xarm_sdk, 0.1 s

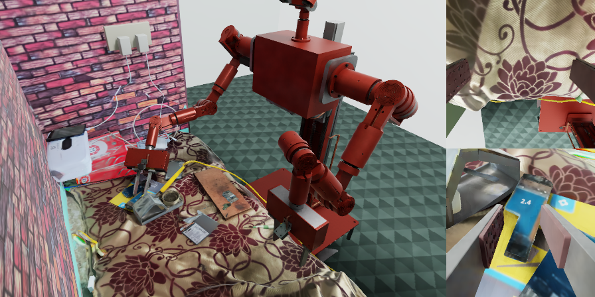R 627 -133 35, 55 60 -57, 74 -68 0, 34. L 392 411 121, -1 2 -100, -1 -100 -2, 94. Camera 819 717 793, -46 -68 -56, -83 56 0
right.set_servo_cartesian([627.4, -132.8, 35.2, -179.9, -55.0, 47.5])
right.set_gripper_position(305)
left.set_servo_cartesian([392.3, 410.9, 120.6, -178.9, 0.5, -0.7])
left.set_gripper_position(850)

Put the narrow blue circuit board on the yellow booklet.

right.set_servo_cartesian([623.0, -132.4, 24.5, -179.1, -54.7, 47.1])
right.set_gripper_position(197)
left.set_servo_cartesian([393.1, 412.8, 121.7, -178.9, 0.4, -0.6])
